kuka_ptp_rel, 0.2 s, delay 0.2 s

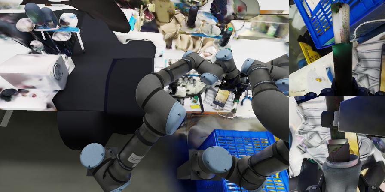R joints -114 -101 -109 -55 111 -180, 479 -543 162, 22 30 -93, 36 86 36, 53. L joints -135 -140 -58 -58 55 160, 394 -510 137, -28 -54 -80, 40 69 -61, 26. Camera -129 25 1067, 47 3 -88, 3 -100 -2

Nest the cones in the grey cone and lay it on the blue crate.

R: PTP_REL {A1 -0.36, A2 0.29, A3 -0.54, A4 0.21, A5 0.01, A6 -0.40}
R: GRIP(13.6)
L: PTP_REL {A1 0.59, A2 3.39, A3 -3.39, A4 -1.29, A5 -0.28, A6 1.83}
L: GRIP(48.6)
